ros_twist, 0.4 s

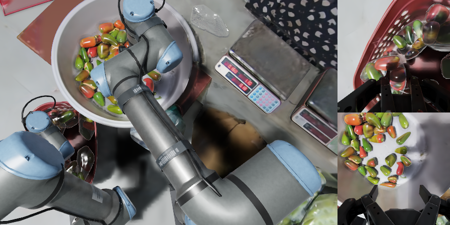R 584 -84 470, -1 0 -100, 8 -100 0, 88. L 370 388 162, -14 30 -94, 38 -86 -33, 36. Camera 240 -53 1290, 16 -12 -98, -16 -98 9

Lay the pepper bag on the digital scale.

right_twist: {linear: {x: 0.000, y: 0.000, z: 0.000}, angular: {x: 0.00, y: 0.00, z: 0.00}}
right_gripper: {position: 0.087}
left_twist: {linear: {x: -0.001, y: 0.000, z: 0.056}, angular: {x: 0.00, y: 0.00, z: 0.00}}
left_gripper: {position: 0.000}
